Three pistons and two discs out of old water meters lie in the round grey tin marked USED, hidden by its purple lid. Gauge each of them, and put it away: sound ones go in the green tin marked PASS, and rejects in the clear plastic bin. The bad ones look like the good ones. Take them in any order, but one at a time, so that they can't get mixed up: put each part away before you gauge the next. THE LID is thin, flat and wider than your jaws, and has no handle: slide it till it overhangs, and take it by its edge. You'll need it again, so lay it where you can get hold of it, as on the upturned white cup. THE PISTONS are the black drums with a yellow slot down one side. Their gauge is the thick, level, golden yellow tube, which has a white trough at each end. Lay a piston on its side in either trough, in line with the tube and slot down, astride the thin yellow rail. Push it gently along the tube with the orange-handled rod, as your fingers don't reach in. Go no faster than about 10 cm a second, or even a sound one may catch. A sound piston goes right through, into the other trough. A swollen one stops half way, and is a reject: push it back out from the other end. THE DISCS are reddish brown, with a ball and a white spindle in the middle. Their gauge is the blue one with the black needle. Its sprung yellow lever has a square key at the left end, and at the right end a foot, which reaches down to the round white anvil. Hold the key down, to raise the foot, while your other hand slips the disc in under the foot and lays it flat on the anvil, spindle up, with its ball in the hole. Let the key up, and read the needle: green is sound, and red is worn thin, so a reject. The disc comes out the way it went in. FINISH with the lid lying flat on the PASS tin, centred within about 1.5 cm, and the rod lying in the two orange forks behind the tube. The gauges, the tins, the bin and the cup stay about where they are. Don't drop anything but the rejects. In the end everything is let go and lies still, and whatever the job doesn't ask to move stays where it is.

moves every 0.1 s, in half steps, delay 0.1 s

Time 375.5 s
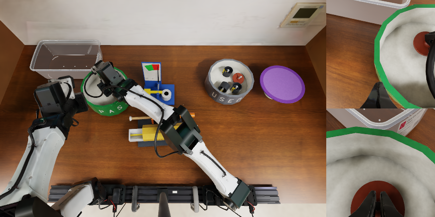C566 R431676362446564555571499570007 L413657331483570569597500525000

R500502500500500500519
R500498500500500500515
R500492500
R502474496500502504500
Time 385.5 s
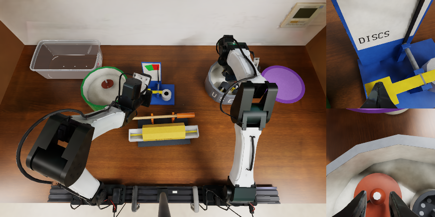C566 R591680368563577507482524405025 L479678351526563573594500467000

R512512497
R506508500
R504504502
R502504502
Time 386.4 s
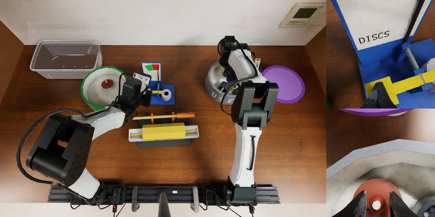C566 R592682368563577507481523405025 L479678351526563573594500467000

R502502498
R502504496
R502502496
R502502496
R502502496
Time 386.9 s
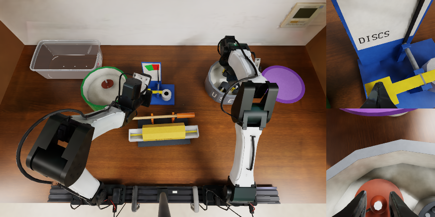C566 R593682369564577507482524405025 L479678351526563573594500467000

R502502496
R500502496
hold
hold
hold
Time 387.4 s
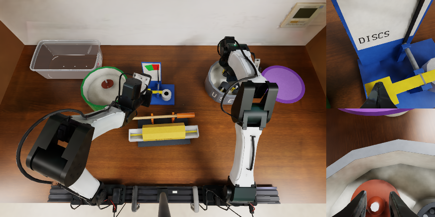C566 R593682368564577506482523404025 L479678351526563573594500467000

hold
R500498500500502500474
R500498500500502500474
R500498502502502500492
R500498504502502500493
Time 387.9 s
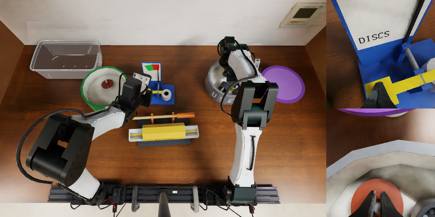C566 R593682368564577506482523404007 L479678351526563573594500467000

R500494504502500500493
R500488504504500500493
R500468504508500500493
R500450502510502500493
R500432502510496500493
R500416506510490498493
R498414506510490498493
R490418500502482502493
R484430497494476506493
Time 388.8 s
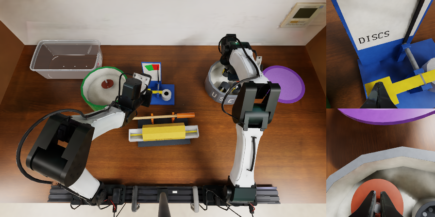C566 R593678369564576509485524404007 L479678351526563573594500467000

R478438495490472508493
R478446499496478508493
R478448501498478508493
R476448499498478510493
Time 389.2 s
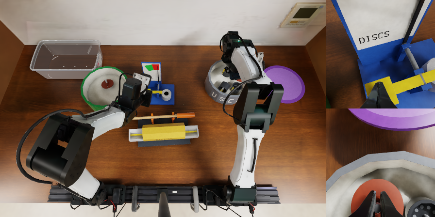C566 R592675368562578510493518402007 L479678351526563573594500467000

R474450497494476510493
R472448495494476510493
R472450497496478510493
R478448501502484508493
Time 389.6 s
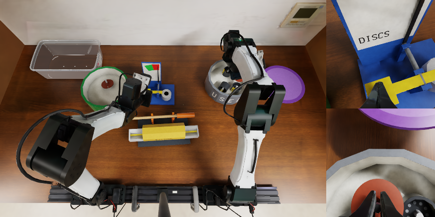C566 R590674367558581510502511401007 L479678351526563573594500467000

R482448503506488508493
R484450505508492506493
R486450505508494506493
R486450505510496504493
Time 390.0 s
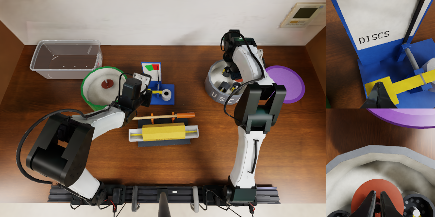C566 R589674367556582510505508400007 L479678351526563573594500467000

R488450507512496503493
R490452506512496503493
R490466502506496502493
R492492500
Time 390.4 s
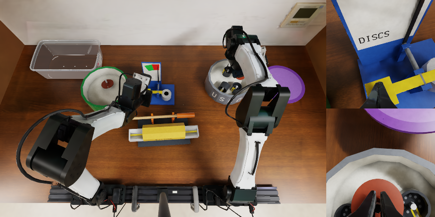C566 R589667367555582514506513401007 L479678351526563573594500467000

R494510500
R494512502
R496512500
R498512500
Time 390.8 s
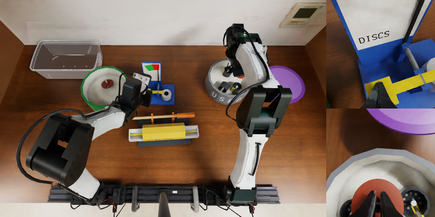C566 R588666367555582515507514401007 L479678351526563573594500467000

R500512500
R502512500
R502512498
R500510500
R502510500
R488504499490486504493
R476496495484472509493
R464488494481460513493
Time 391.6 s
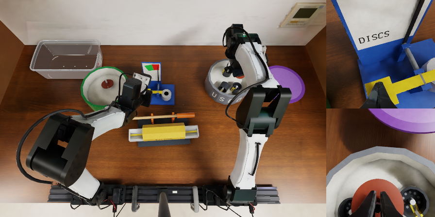C566 R587667367554583515510511401007 L479678351526563573594500467000

R458480494481454513493
R454472494483450515493 L500502500
R454462494485448515493 L500506500
R452454492487448517493 L502518498496500502500
